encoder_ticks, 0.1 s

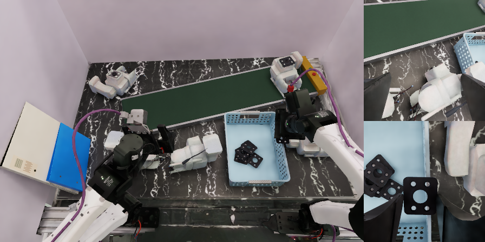R joints 17 73 59 -46 8 17, 279 -233 138, 51 0 -86, -3 -100 -2, 44. L joints -34 30 37 -25 -17 -24, 223 195 231, 92 -27 -28, -18 -93 31, 92. Camera -182 65 968, 52 7 -85, 5 -100 -5
2242,2876,2719,1519,2137,2242,44,1656,2385,2464,1768,1850,1777,92

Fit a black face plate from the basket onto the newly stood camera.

2122,2802,2690,1490,2049,2113,33,1656,2385,2464,1768,1850,1777,92
